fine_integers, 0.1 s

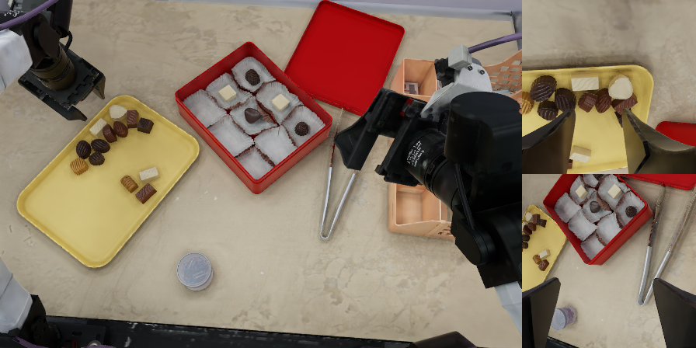R 282 -177 263, 76 34 -56, 8 -90 -43, 87. L 414 300 85, 24 18 -95, 85 -51 12, 46. Camera -3 -43 808, 38 2 -92, 7 -100 1
28187,-17689,26279,-24363,1595,-11575,8660,41403,30042,8534,-26642,-15327,-4692,4620

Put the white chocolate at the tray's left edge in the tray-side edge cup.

28198,-17696,26299,-24356,1595,-11586,8660,40645,30655,6566,-26656,-15117,-4198,4614
